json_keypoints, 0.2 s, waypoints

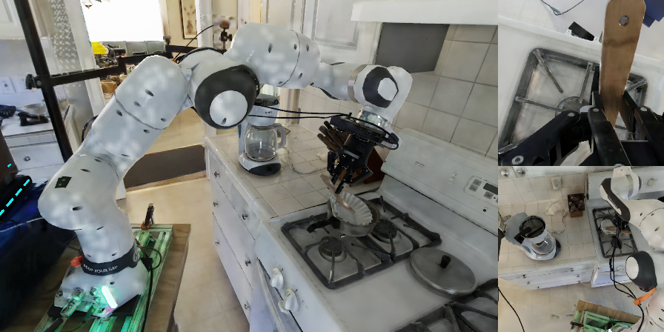R 583 141 193, -44 -29 -85, -61 79 5, 22. Camera 319 -494 611, 3 88 -48, 100 -2 2
{"arm": {"points": [634.9, 175.3, 295.6, 595.5, 124.0, 192.4, 569.7, 157.1, 194.4]}}

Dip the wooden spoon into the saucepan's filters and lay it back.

{"arm": {"points": [637.5, 177.9, 297.4, 592.5, 131.0, 196.1, 580.0, 147.2, 196.1]}}
